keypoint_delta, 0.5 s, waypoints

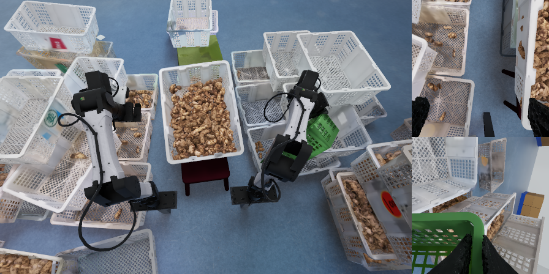R 473 647 460, 84 54 4, 54 -84 5, 12. L -318 607 423, -3 90 44, 100 1 5, 94. Camera 1214, -2 88 47, 100 2 0

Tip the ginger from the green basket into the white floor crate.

R559463349483511531473540508 L500500500
